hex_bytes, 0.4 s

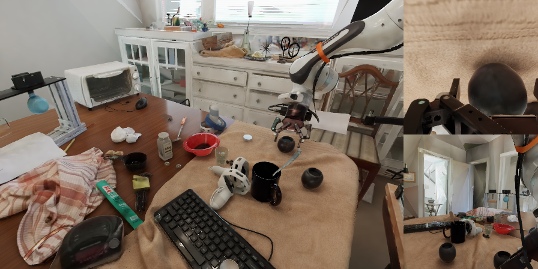R 347 480 721, -32 77 -55, 85 -2 -53, 88. Camera 503, 0 51 86, 100 0 0

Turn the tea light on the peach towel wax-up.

7F77FE7FB7F67FE7F7000
